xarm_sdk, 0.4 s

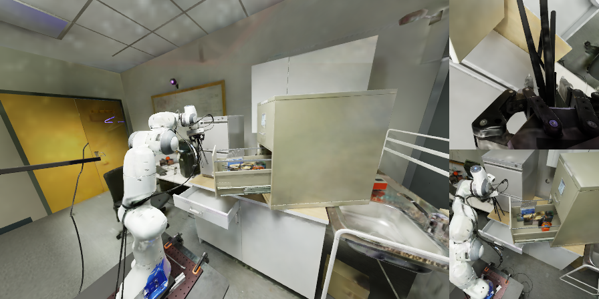R 639 272 450, 35 17 -92, -64 77 -10, 40. Camera -168 -561 658, 80 55 -24, 55 -83 -6
arm.set_servo_cartesian([639.1, 272.2, 450.0, -173.8, 22.1, -138.0])
arm.set_gripper_position(417)

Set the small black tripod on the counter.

arm.set_servo_cartesian([707.4, 331.3, 346.3, -174.6, 20.6, -117.8])
arm.set_gripper_position(1)
